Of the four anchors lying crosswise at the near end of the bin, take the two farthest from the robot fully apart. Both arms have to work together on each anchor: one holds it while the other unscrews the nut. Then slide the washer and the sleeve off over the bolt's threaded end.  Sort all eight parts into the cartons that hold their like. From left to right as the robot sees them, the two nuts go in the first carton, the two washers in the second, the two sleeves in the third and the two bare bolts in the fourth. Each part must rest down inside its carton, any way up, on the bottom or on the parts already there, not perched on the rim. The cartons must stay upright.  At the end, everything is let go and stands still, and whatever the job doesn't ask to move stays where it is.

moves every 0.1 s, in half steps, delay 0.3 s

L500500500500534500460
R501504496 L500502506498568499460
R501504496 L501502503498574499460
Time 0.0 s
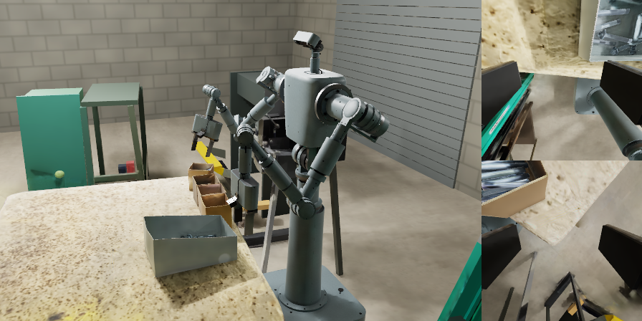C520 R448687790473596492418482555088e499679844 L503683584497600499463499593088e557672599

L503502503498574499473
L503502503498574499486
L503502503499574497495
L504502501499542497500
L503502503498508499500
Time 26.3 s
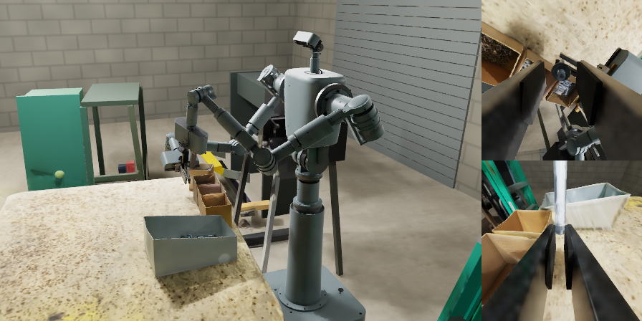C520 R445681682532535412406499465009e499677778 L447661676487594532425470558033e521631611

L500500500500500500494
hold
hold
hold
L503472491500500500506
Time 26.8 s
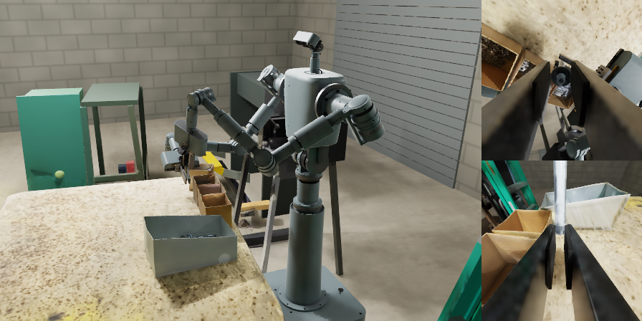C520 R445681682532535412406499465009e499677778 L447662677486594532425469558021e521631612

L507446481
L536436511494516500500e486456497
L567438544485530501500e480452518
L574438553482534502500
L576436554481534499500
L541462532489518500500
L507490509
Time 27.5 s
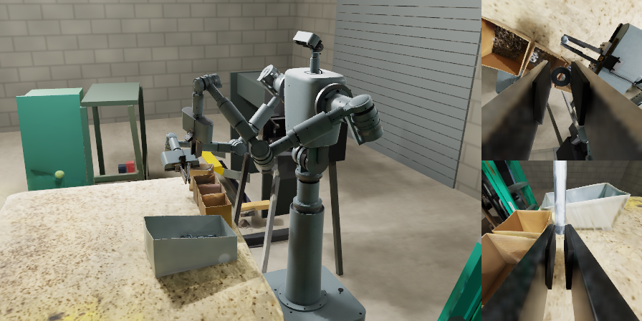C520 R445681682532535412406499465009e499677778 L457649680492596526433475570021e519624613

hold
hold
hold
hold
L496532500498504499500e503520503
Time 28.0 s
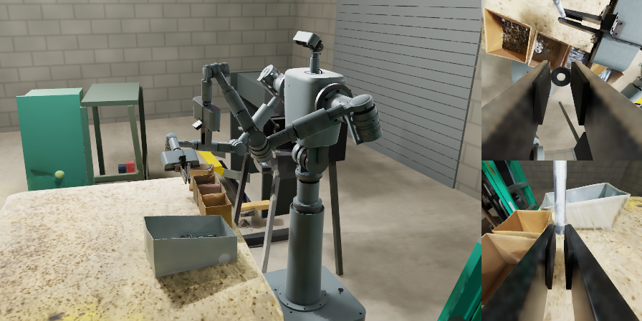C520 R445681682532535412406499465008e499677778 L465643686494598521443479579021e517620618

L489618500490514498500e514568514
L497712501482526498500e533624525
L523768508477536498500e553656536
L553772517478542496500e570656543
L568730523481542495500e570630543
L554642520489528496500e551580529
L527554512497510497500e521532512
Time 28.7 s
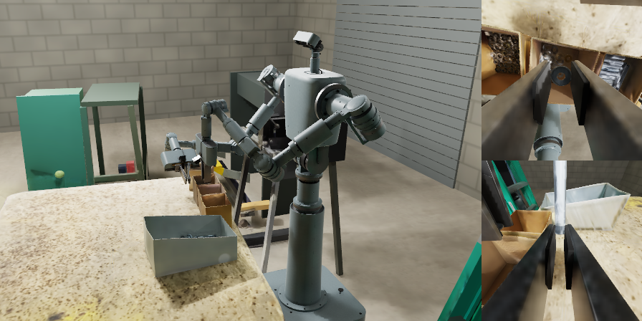C520 R445681682532535412406499465008e499677778 L465689686497600507462492592021e524642623

L508510503
hold
hold
hold
L500500500500500500514
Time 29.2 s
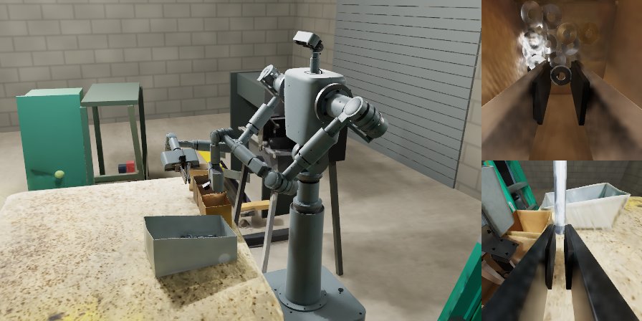C520 R445681682532535412406499465009e499677778 L474714689500600500478500598021e533658629

L500500500500500500510
hold
hold
hold
hold
L498452499
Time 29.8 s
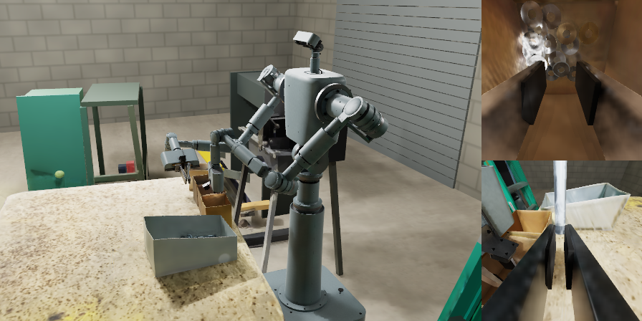C520 R445681682532535412406499465009e499677778 L474714689500600500478500598031e532658629

L494402498
L485388494506514507500
L479388492512530513500e483472477
L474390484514532514500e483468470
L469392480517532513500
L459396472515532512500
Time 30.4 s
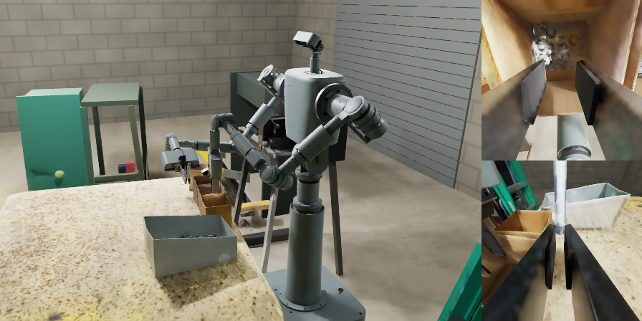C520 R445681682532535412406499465009e499677778 L472695689497600504486496599031e528652628

L453398470515530512500
L445406463515530512500
L439412456513532511500e480424444
L433418450513532511500e482422444
L426422445514530514500
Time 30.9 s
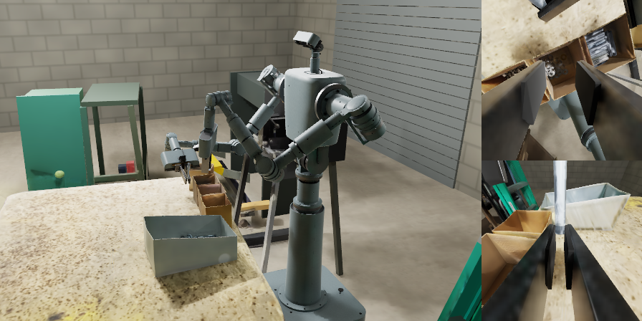C520 R445681682532535412406499465009e499677778 L463667683490597520519482597031e523640618

L458456470508514507500
L490488492
hold
hold
hold
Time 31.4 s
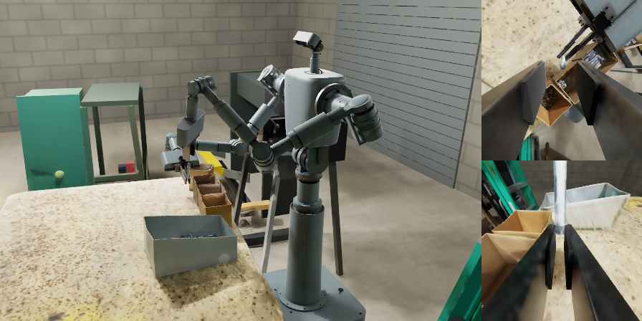C520 R445681682532535412406499465009e499677778 L448651672487594532542476588031e520625609

L499512504
L497522508
L499526508
L499528508
L497524508
L497524508500500500495
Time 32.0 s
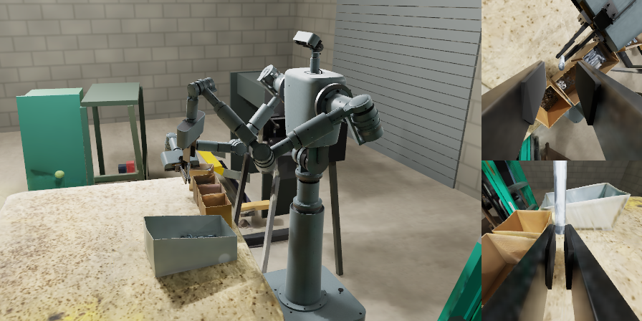C520 R445681682532535412406499465009e499677778 L448653673487594532542476588031e520626609

L497526509500500500495
L498526510
L498526510
L497528508
L499516504500502500480
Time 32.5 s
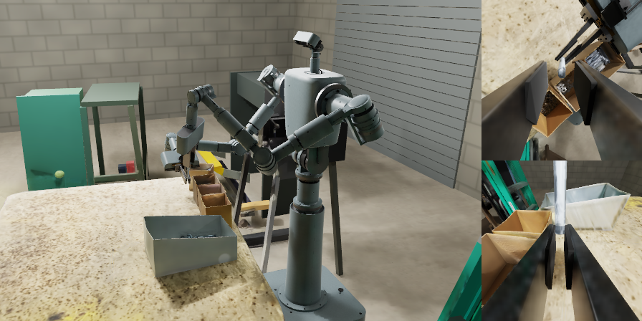C520 R445681682532535412406499465009e499677778 L447660675487594532542476588028e521630610

L500504500500500500480e501494492
Le499494491
hold
hold
hold
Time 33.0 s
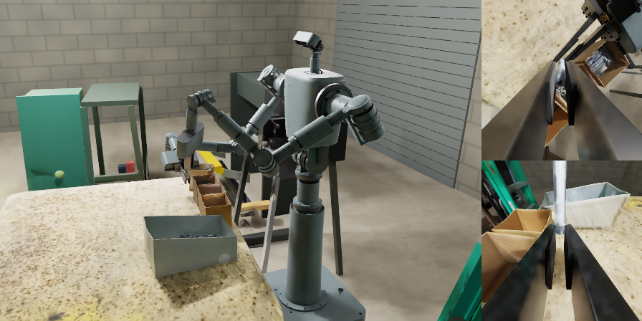C520 R444681682532535412406499465009e498677779 L447664677487594533542475587009e521631611

L505456487
L510414472
L509396465
L511396466
L505442481
L498482495
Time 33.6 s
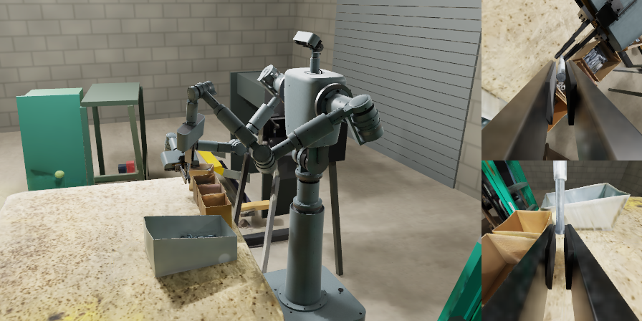C520 R445681682532535412406499465008e498677778 L449653674488594532542475587009e520626609

hold
hold
hold
hold
R504502508505498504492e496500505
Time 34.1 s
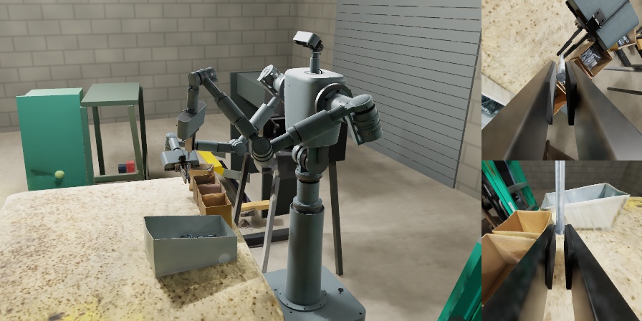C520 R445681682532535412406499465009e498676779 L450642670487594532542476587009e519620607

R512504530516490514492e486498516
R521510559534482529492e467494531
R522518591551478540493e454490545
R519526622564476547493e446484555
R510528653574478553493e440480565
R501524677581482553493e439474573
R492512689581490553493e442470577
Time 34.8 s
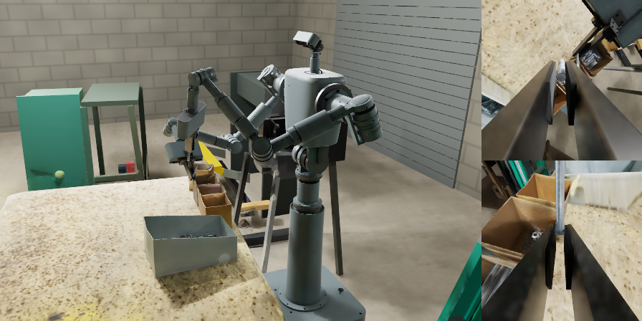C520 R450684698532567433414491450008e491675786 L450642670487594532542476587009e519620607

R489498688576498549493e449470575
R491486676567502544493e455468571
R495480652556504538493e464472563
R498478614542504530493e474478548
R499486566524502517493e486486527
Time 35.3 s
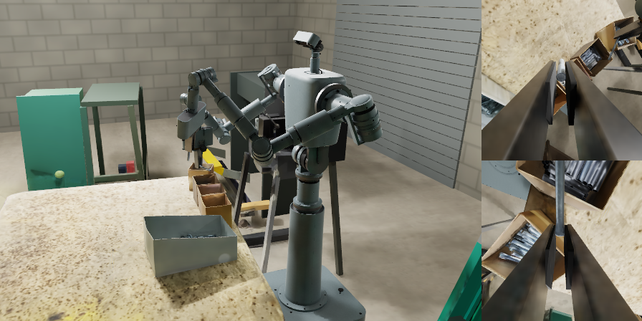C520 R450688746496600500423497436008e477668804 L450642670487594532542476587009e519620607

R500494523507502505493e496496511
R499498504
hold
hold
hold
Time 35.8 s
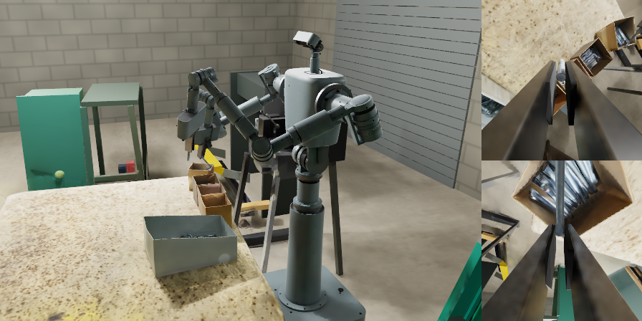C520 R450684767479594527422500438008e472664813 L450642670487594532542476587009e519620607

R493498495e497496497
R477494487e488488491
R473492488e486486491
R487494495e493492495
hold
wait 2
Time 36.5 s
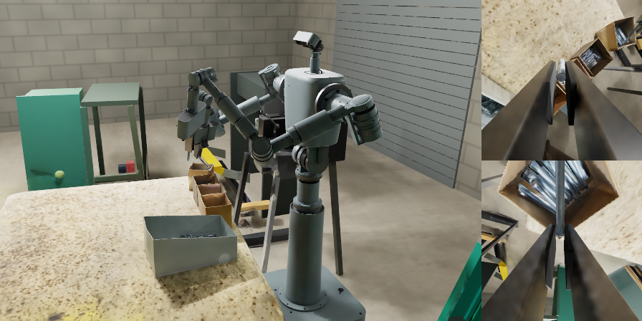C520 R446683765479594526421499439008e471663813 L450642670487594532542476587009e519620607

hold
R499536497e513516511
R499604497e539546533
R503616503e546550536
R507562509e527526520
R505512504
hold
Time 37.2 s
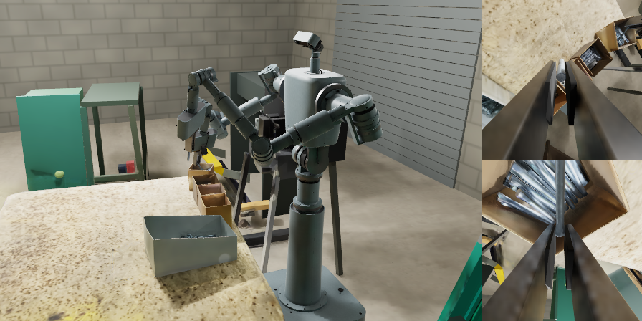C520 R446695764478594526421498438009e474666815 L450642670487594532542476587009e519620607

hold
hold
L501504503500502500500e500504500
L500516511504510501500e502512501
L499532521507518505500e506526500
L499546532508522507500e510538502
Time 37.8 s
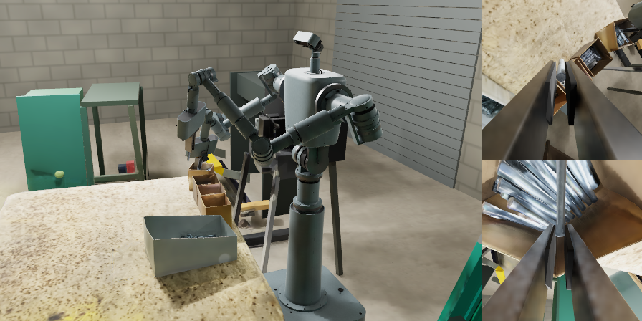C520 R446700764478594526421499439009e477669818 L450642670487594532542476587009e519620607

L502558541510528508500e511546504
L505568549513532511500e515554506
L509576557514536514500e521564506
L513580562515538516500e523566508
L515578565519538518500e526568510
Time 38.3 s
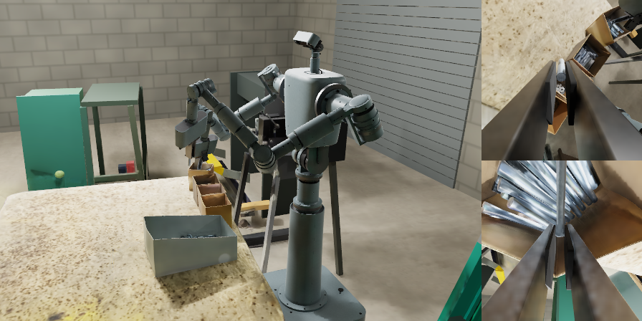C520 R446700764478594526421499439008e477669818 L449653678489590542561473575009e522628608

L518580566518538520500e530568511
L523576566518536521500e532566512
L528572563518532521500e536564511
L528568563518530521500e538562512
L528560557516526521500e536556513
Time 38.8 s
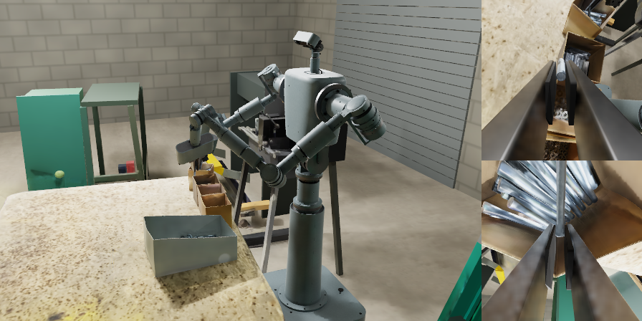C520 R446700764478594526421499439008e477669818 L452674696491580559588478543009e528646610

L528550553516522521500e536550511
L527542544513518517500e531542509
L521534535510514514500e526534510
L516524527507510511500e519524507
L510514514504506506500e511514504
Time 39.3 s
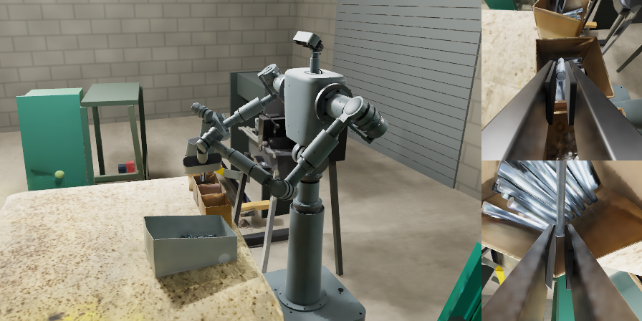C520 R446700764478594526421499439008e477669818 L458689711492568573598494516009e537660613

L503504503e504506500
hold
hold
hold
hold
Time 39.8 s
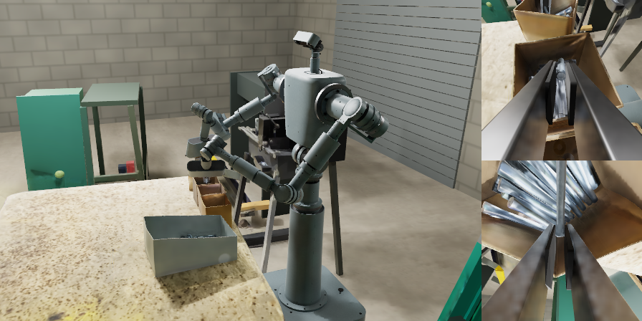C520 R446700764478594526421499438008e477669818 L461693716493564576600501509009e541665614

R500500500500500500514 L500500500500500500509
R500500500500500500507 L500500500500500500509
hold
hold
hold
hold
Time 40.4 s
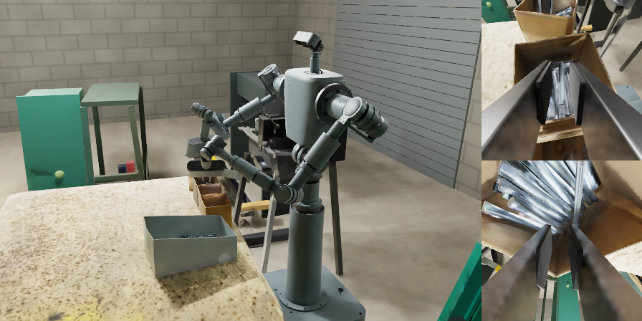C520 R446700764478594526421499438016e477669818 L461693716493564576600501509018e541665614

hold
R500476500 L503464469488492493508
R500450500 L506428438473486488508
R497440497 L504420420468484488500
R497440497 L504426414469484486500
R499440497495512492507 L505430410469484486500
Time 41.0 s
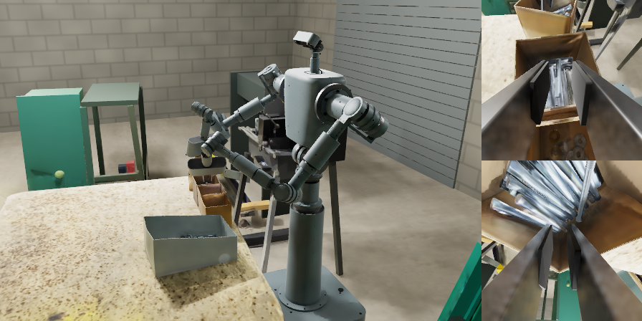C520 R446697765479594527421500439015e476668817 L463689712493570571599496514024e539661612

R501440496489524483507 L504430408468484488500
R500468496493516489500e498494471 L499460451483492494500
R499492497e505504487 L498488489
hold
hold
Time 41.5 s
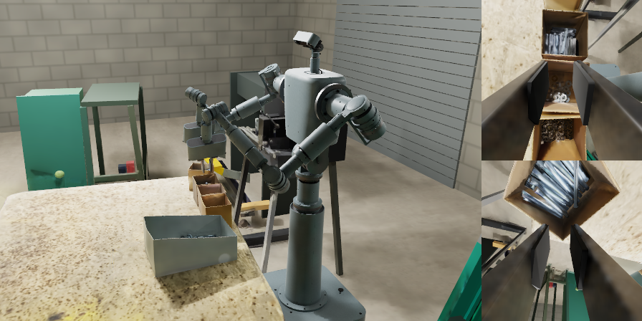C520 R446682765488596525415503447022e471662811 L464671690494587548595490530026e529644604

hold
L494520453492496499500e508502484
L486566335473486492500e528506442
L497604207453474483500e554508400
L504562308471482487500e537504435
L528554289470482483500e543500430
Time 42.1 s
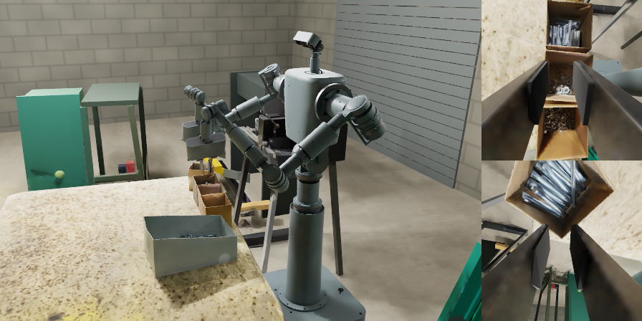C520 R446681765489596524415503448022e471662809 L463673680494590542594491532026e530642600

L558556227460480477500e560498413
L556538278469480480500e551496429
L525512420490492492500e521498472
L505502487
hold
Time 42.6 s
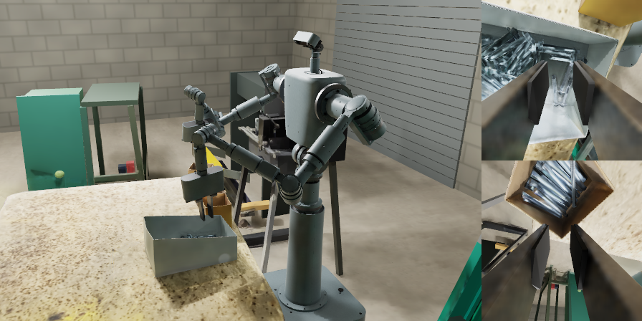C520 R446681765489596524415503448022e471662809 L471691613506599508584490553026e542643580

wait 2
L498536499e508516503
L498604499e523542508
L504616500e526548510
L508558501e513524505
L504516500
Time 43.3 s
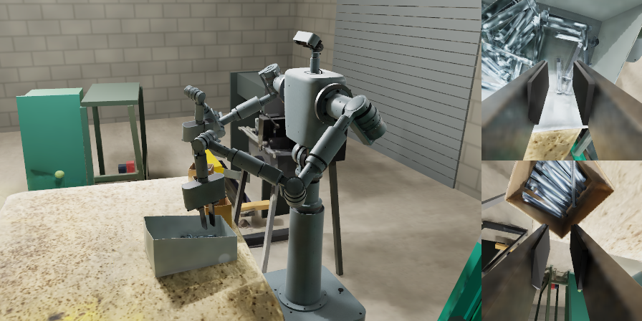C520 R446681765489596524415503448022e471662809 L472698608507600506583491555026e545644577

hold
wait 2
L500508500e502504501
L497524501500498500500e502510505
L497526501e502510505
L501514503e501506503
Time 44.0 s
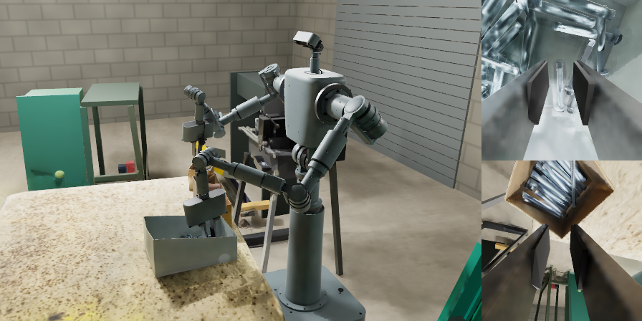C520 R446681765489596524415503448022e471662809 L473710607508599506583490555026e548650578

hold
hold
hold
hold
L500502500500498500493
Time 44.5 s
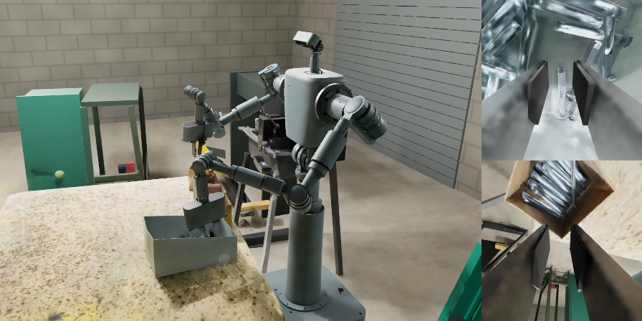C520 R446681765489596524415503448022e471662809 L472714608508599506582490556026e548651579

L502504501500498500493
L502516501
L502526501
L504528501
L504520501
L502512501
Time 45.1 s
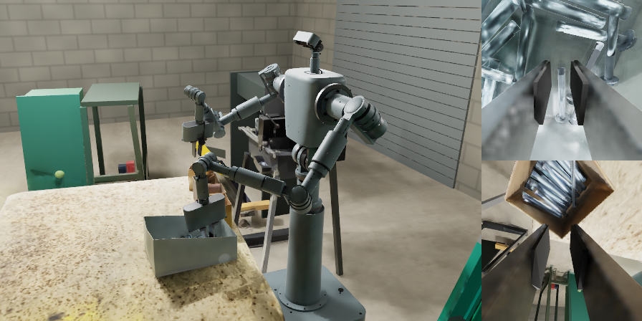C520 R446681765489596524415503448022e471662809 L472716608508600506582490556020e549652579

L500508500
L500504500500500500481
L500500500500500500481
L500500500500500500492
L500500500500498500492
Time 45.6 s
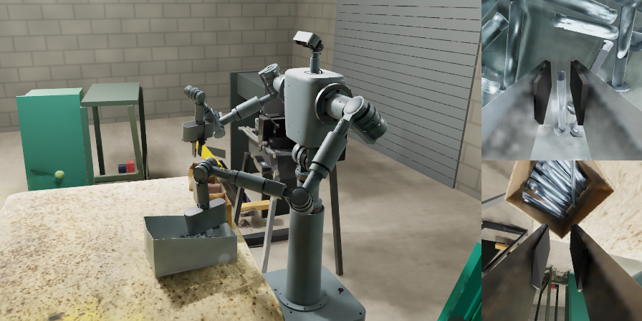C520 R446681765489596524415503448022e471662809 L473720608508599506582490556014e550653580

L500500500500498500493
L488500498
L477500494
L475498493
L486498497500500500514
L496498500500500500510
hold
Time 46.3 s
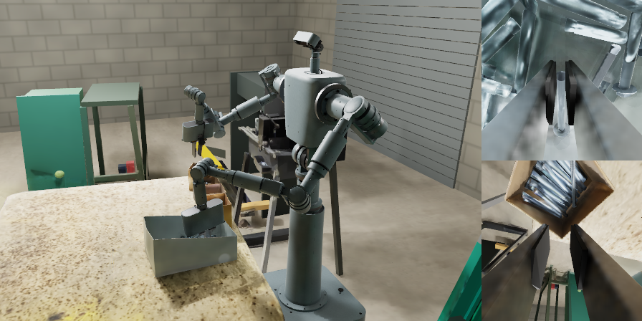C520 R446681765489596524415503448022e471662809 L470720607508599506582490557009e548652581

hold
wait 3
L506500489
L514500480
L515500476
L515500476
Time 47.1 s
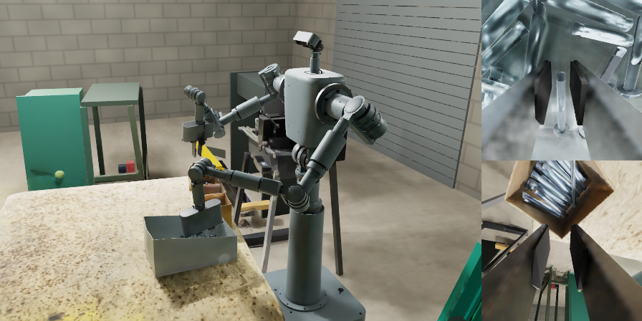C520 R446681765489596524415503448022e471662809 L469720607508599506582490557019e547652581

L517500476
L517500476
L509500486500500500481
L501500496500500500481
L500500500500500500493
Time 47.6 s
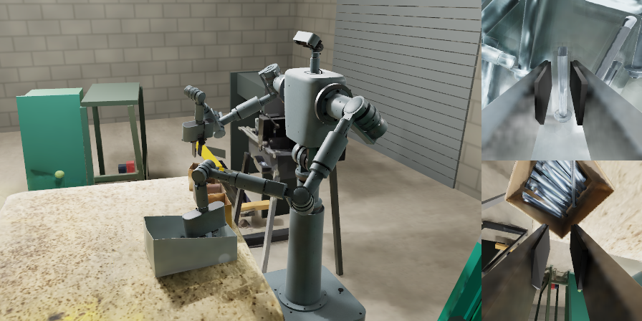C520 R446681765489596524415503448022e471662809 L473720601508600506582490557019e551652577

L500502500500500500493
L500500500500500500493
L494456504
L488414510
L474402525502516507493
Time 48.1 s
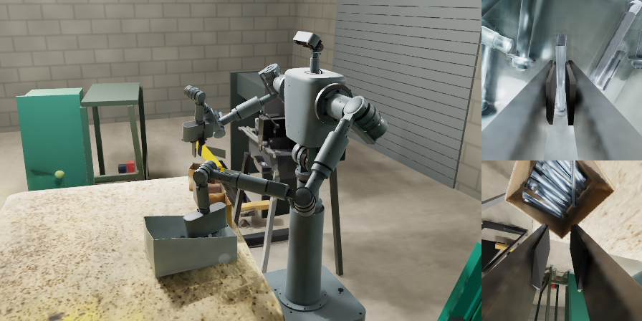C520 R446681765489596524415503448022e471662809 L474720600508600506582490557009e551651576

L468408540504532512493
L466416552503536514493
L465422560503536514493
L462428569504536512493
L461434571504536512493
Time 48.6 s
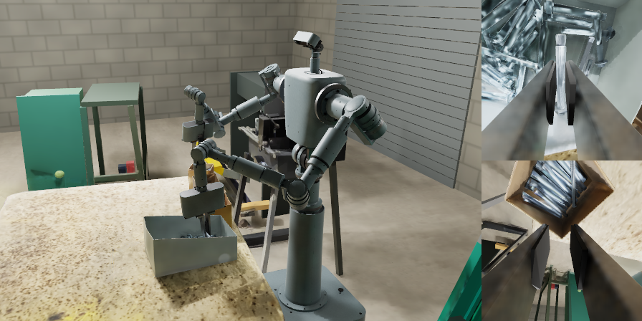C520 R446681765489596524415503448022e471662809 L469699606504600507590493543008e546644576

L460438575503536514493
L459440577503534514493
L458438578504536512493
L458438578504536512493
L475466544502520507493
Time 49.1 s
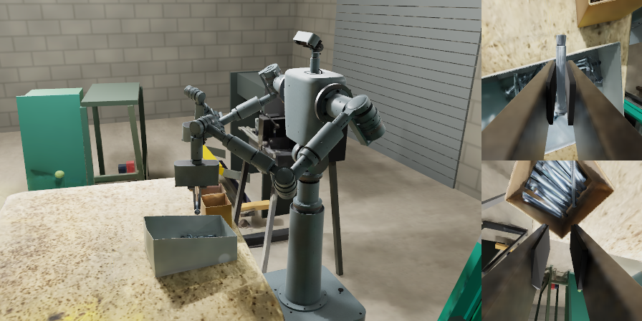C520 R446681765489596524415503448022e471662809 L459681625495599510599504510008e536636582

L494492511
hold
hold
hold
hold
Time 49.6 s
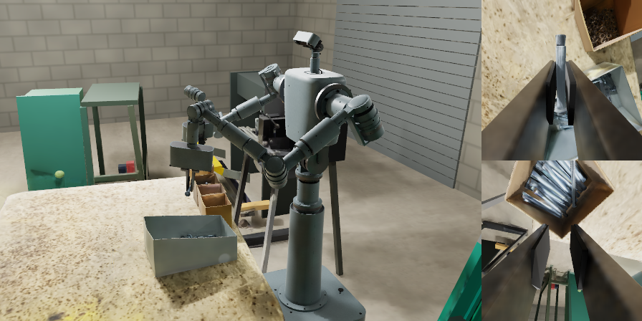C520 R446681765489596524415503448022e471662809 L452672638491599514599511490009e529630589

L499500502e499500502
L494502511502508501493e498500506
L486504520503518503493e494498511
L483508530505524504493e490498516
L479508539507528505493e488498521
L474510548506534507493e486496527
L472512554508540507493e483494530
L471512555509542510493e484494532
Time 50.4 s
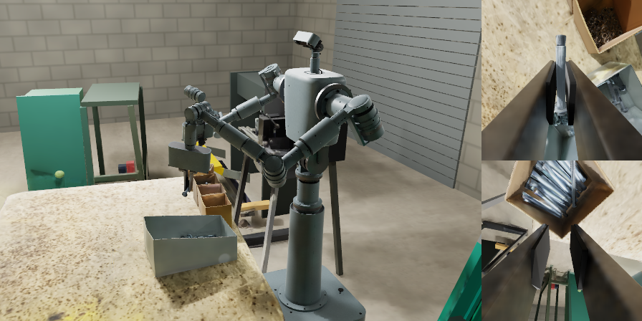C520 R446681765489596524415503448022e471662809 L450673642491598518596513476009e528630591

L469510557509542512493e484494532
L470510559509542512493e482490536
L470512557508542514493e482492536
L472510558507542515493e484492537
L476510555506538513493e485490535
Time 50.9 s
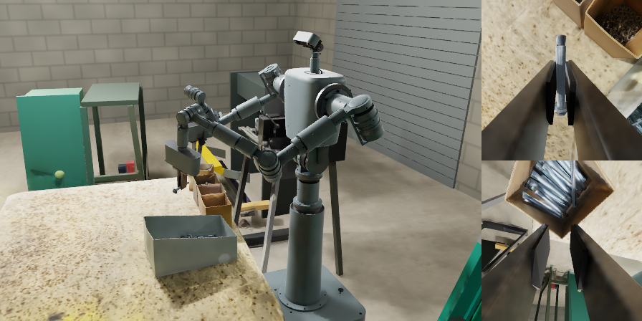C520 R446681765489596524415503448022e471662809 L441677656491595529578525442009e524628599

L475508551506536513493e486490533
L479508546505532515493e490492528
L484506539504526512493e492496523
L486506531503522510493e492494521
L488504526504516508493e494496515
